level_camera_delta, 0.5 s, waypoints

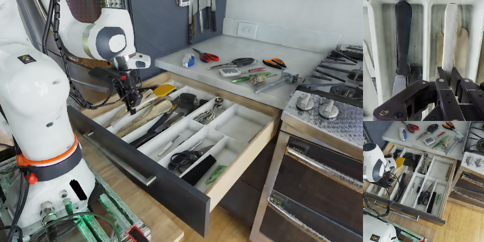R -193 454 721, 1 100 -3, -73 3 68, 13. Camera 412, -1 57 82, 100 2 0

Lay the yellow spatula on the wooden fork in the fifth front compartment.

R495541513504499499487
